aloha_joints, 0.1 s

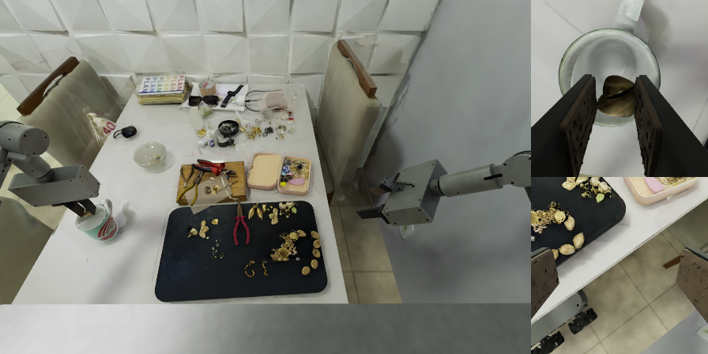R joints 93 -87 -78 -118 51 89 -34, 439 -266 170, 33 47 -82, 82 -57 0, 78. L joints 74 96 -98 -104 -17 113 -26, 457 509 108, 5 1 -100, 20 -98 0, 23. Torso joints 264. Base. Head 0 52. Camera 85 1 720, 62 0 -78, 0 -100 -1
[1.291, 1.673, -1.709, -1.822, -0.301, 1.974, -0.454, 0.29, 1.624, -1.527, -1.368, -2.054, 0.896, 1.551, -0.598, 1.00, 0.264, 0.000, 0.000, 0.000, 0.000, 0.899]

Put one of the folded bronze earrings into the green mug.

[1.320, 1.686, -1.699, -1.769, -0.281, 1.893, -0.433, 0.22, 1.624, -1.527, -1.368, -2.054, 0.896, 1.551, -0.598, 1.00, 0.264, 0.000, 0.000, 0.000, 0.000, 0.899]
